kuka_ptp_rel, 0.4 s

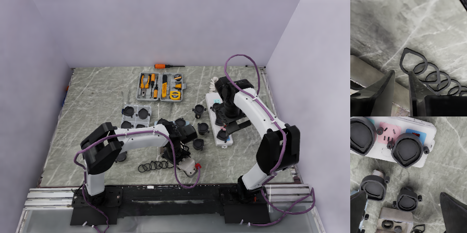R joints 17 91 79 -78 15 88, 268 -235 140, 7 -24 -97, -95 -31 1, 88. L joints -63 108 76 -54 14 69, 146 -10 40, -19 -17 -97, -72 69 2, 17. Camera -185 -1 953, 52 -2 -85, -2 -100 1

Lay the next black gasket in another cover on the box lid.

R: GRIP(88.0)
L: PTP_REL {A1 0.18, A2 0.71, A3 -1.58, A4 2.32, A5 0.00, A6 0.18}
